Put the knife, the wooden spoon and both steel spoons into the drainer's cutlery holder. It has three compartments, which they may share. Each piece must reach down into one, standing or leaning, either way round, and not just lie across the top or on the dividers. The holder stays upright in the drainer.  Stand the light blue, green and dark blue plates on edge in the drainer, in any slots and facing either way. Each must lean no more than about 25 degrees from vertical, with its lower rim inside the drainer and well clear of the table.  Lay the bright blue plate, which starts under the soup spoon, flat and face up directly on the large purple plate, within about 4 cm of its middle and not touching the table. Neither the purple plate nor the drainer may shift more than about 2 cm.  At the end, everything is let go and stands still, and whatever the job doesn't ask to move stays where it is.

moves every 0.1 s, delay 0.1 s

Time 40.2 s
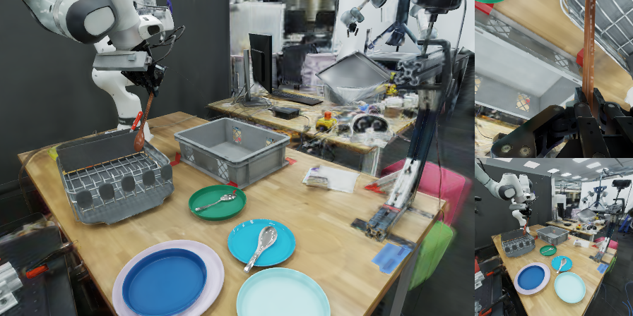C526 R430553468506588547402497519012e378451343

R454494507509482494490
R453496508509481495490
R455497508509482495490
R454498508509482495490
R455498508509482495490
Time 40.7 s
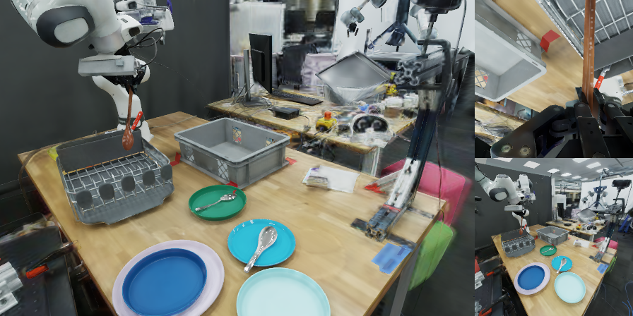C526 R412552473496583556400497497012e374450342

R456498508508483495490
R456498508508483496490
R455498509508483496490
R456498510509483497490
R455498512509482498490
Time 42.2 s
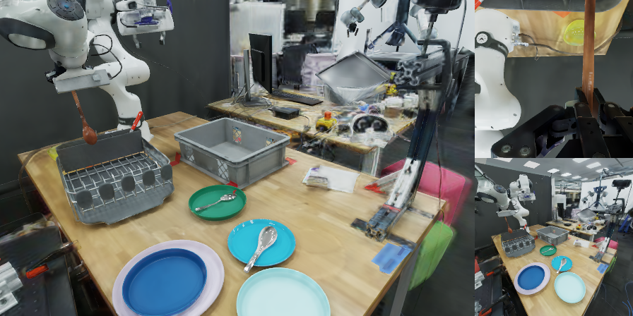C526 R359550485451562562422501438012e372451348

R456506519508484502490
R455506519508484503490
R455506520507484503490
R458506519507485503490
R469506516506489501490
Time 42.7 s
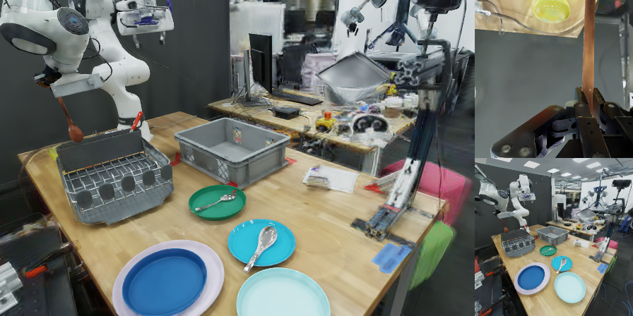C526 R342549490436554555436502423012e374454355

R474507514505490501490
R478506512505491500490
R479506511504491500490
R481506510504492500490
R484507509503493499490
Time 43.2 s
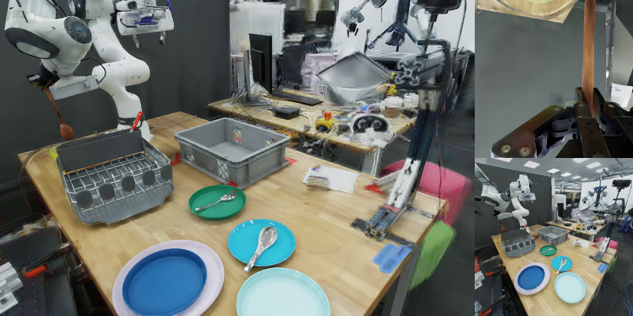C526 R333549493428548550445504416012e376457361

R486508507503494498490
R488509507503494498490
R489509506503494498490
R489509505503494498490
R490509505502494497490
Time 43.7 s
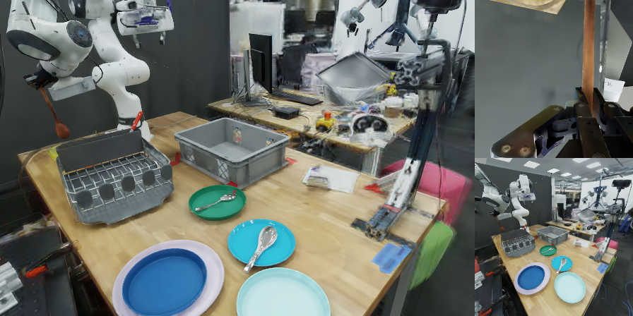C526 R328549495424545547449505414012e377459364

R493509504502495497490
R495509504501496497490
R498509503501497497490
R499509502501497496490
R499509502501498496490
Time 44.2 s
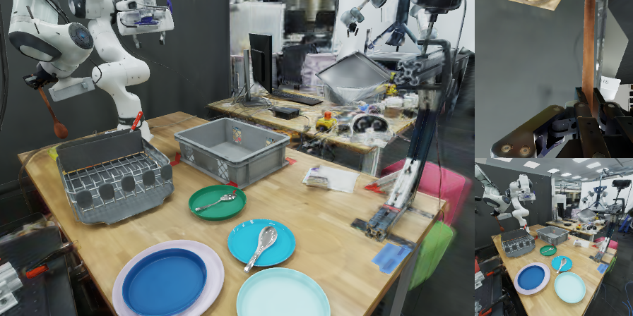C526 R326549496423544546451505413012e377459366

R499508501501498496490
R499507502501498497490
R500506503
R501504503
R502502502
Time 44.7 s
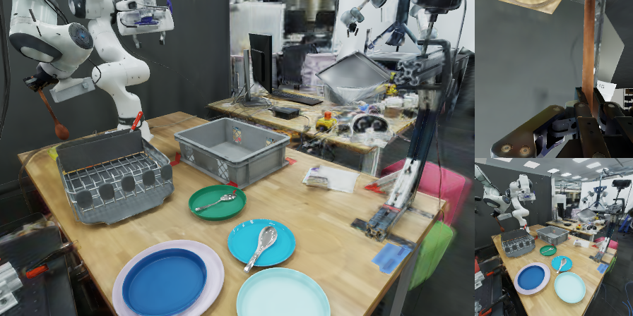C526 R325551496423546544454507412012e378460367

R502500500
R502499499
R502498499
R501499498
R500499498
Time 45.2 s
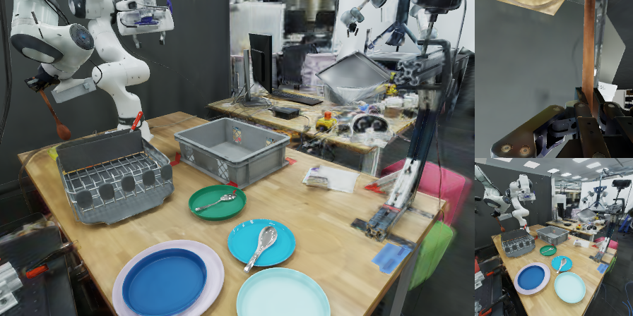C526 R326551497423546544454508412012e378461367

R499499498
R499499498
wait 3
R502507498
R503514499
R504524499
R506533500
R507541501
R507543503
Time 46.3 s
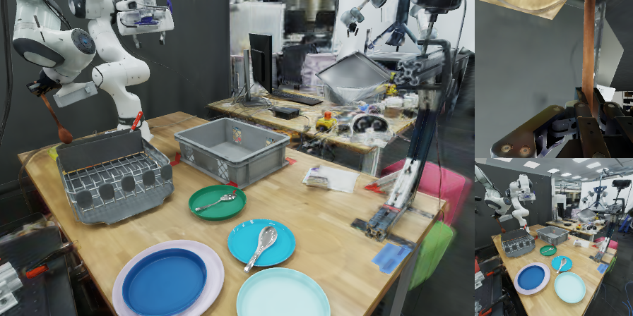C526 R327556496423547544455508411012e379462369

R505533504
R504528506500502502490
R504522507501503502490
R504520509501503502490
R503516509501503502490
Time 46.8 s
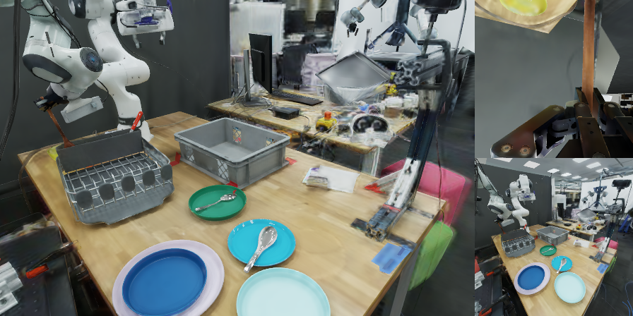C526 R328568494423548542456507411012e382466374

R503515509501503502490
R502513509501503502490
R502512509501503502490
R502510509501503502490
R502510509501503502490
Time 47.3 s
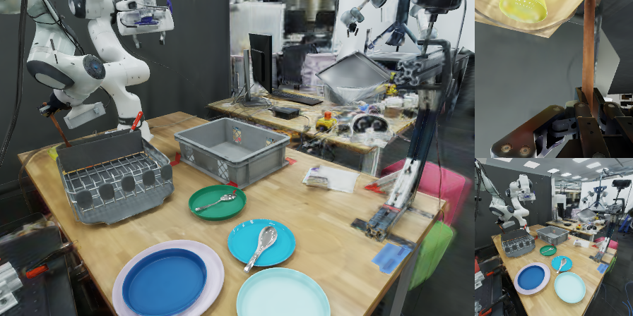C526 R329572495423548542456507411012e383468376

R502511509501503502490
R502512509501503502490
R502510508501503502490
R501507508501503502490
R501505508501503502490
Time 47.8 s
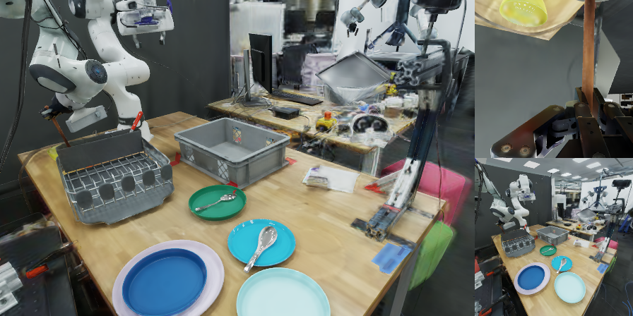C526 R330575495423547542456507411012e384469378

R501503508501503502490
R501502508501503502490
R501503507
R500503505
R499503503
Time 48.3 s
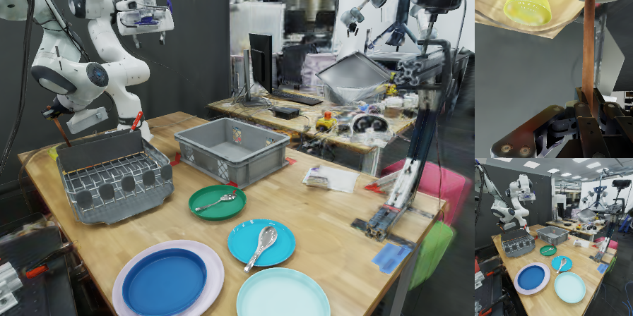C526 R330576496423546544454507412012e384470378

R498501501
R498500500
R498499499
hold
hold
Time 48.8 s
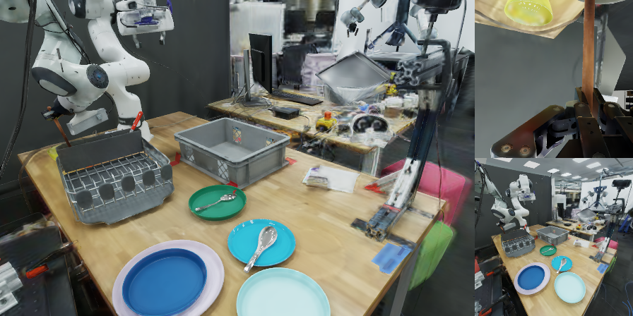C526 R329577497423546545453507412012e384471379

R501499499
R502499499
R501499499
R501499499
R500498499
R500498499
R500498499500500500524
R500498499500500500524
R500498499500500500524
R500499498500500500515
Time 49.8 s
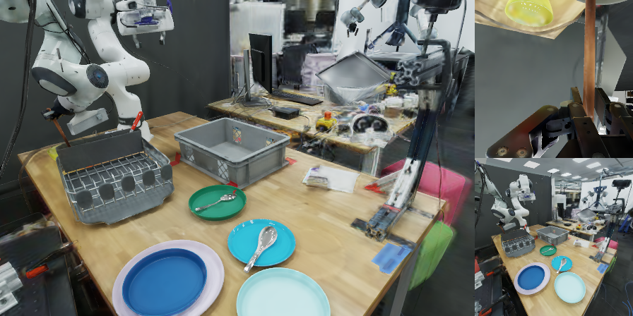C526 R330576497423546545453507412034e384471379

hold
hold
R500501498
R500501498
R500501498
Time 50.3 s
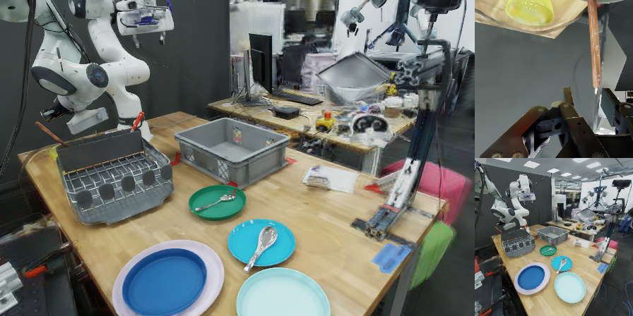C526 R330576497423546545453508412036e384470379

R500501498
R500500498
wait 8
R514489492
R528477484
R540473478498502500500
R546473474496504500500
R541479474495504499500
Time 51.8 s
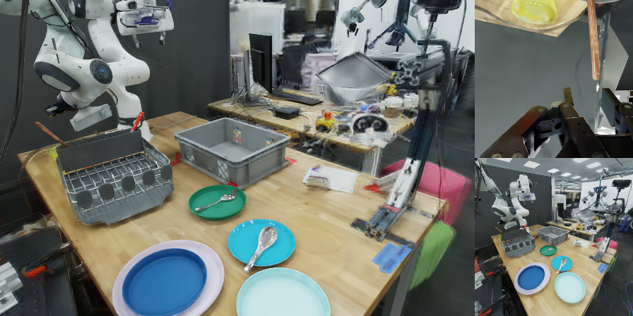C526 R337571495424545547451508413036e385467375

R539488474492507499500
R538496475489509500500
R537501477488511500500
R540504478487513500500
R543506479486515500500
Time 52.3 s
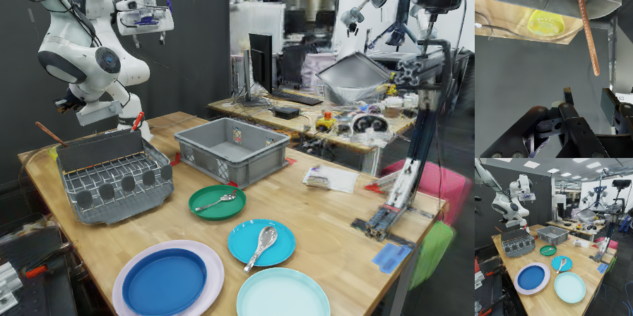C526 R353567487430549552441500419036e384460364

R539505482487514500500
R540505482487514499500
R541505483487515499500
R538505484488514499500
R540505483487514499500
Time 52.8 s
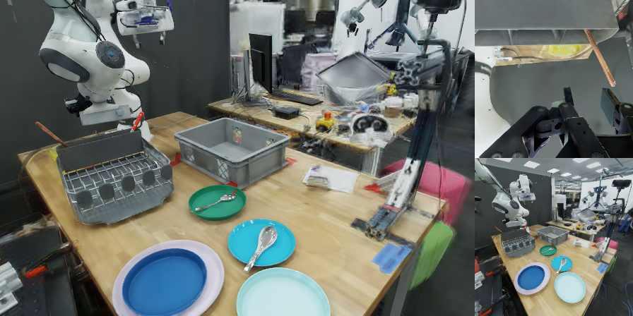C526 R369570481440557557426489433036e383457359

R542505482487515499500
R539505483487513499500
R540505482487514499500
R541505482487514499500
R538505484488513499500
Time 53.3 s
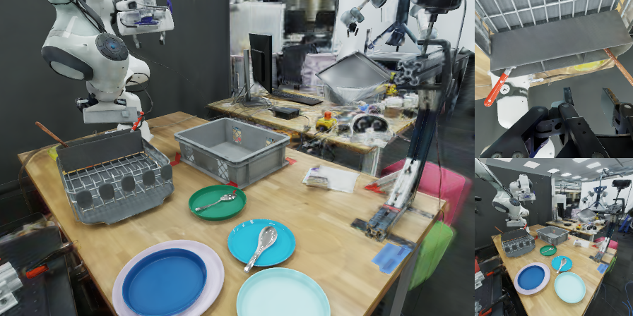C526 R384572475452565559415481452036e382455354

R540505483487513499496
R542505483487514499500
R539505485487514499500
R540505484487514499500
R541506484487515500500
